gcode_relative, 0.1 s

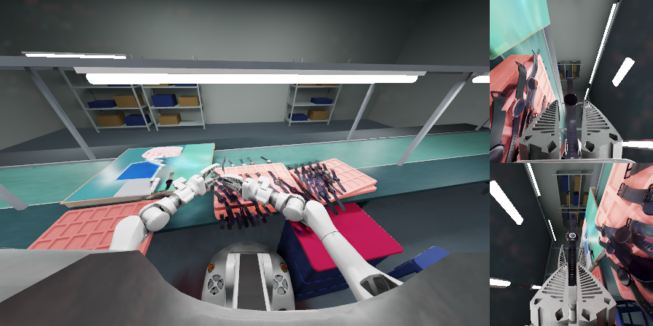R 288 119 237, 50 87 0, 0 0 -100, 17. L 356 169 235, 84 -55 0, 0 0 100, 59. Base. Camera -231 25 669, 84 0 -55, 0 -100 1

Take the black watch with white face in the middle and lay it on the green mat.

T1 G91 G1 X0.0 Y0.0 Z0.0 A0.0 B0.0 C0.0 S3.8
T2 G91 G1 X2.5 Y-1.6 Z1.2 A0.0 B0.0 C0.0 S59.1
